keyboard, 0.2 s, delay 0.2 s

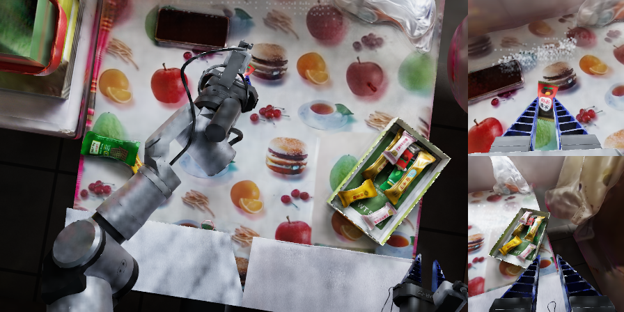R 382 940 -169, 29 59 76, 94 0 -35, 33. L 13 1024 224, 28 75 60, 90 0 -43, 28. Camera 1084, 0 100 4, 100 0 0

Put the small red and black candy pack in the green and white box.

L> r1 x5
